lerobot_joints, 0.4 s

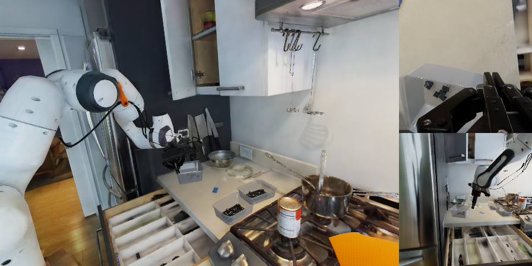R joints -2 31 16 -107 -16 152 -33, 683 159 120, 25 5 -97, -81 57 -17, 6. Camera 6 -579 580, 75 62 -25, 62 -78 -9
{"j1.pos": -2.3, "j2.pos": 30.7, "j3.pos": 16.0, "j4.pos": -107.5, "j5.pos": -16.3, "j6.pos": 152.0, "j7.pos": -33.2, "grip.pos": 6}

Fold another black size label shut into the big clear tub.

{"j1.pos": 3.7, "j2.pos": 55.0, "j3.pos": 12.8, "j4.pos": -68.9, "j5.pos": -14.9, "j6.pos": 139.4, "j7.pos": -29.9, "grip.pos": 0}
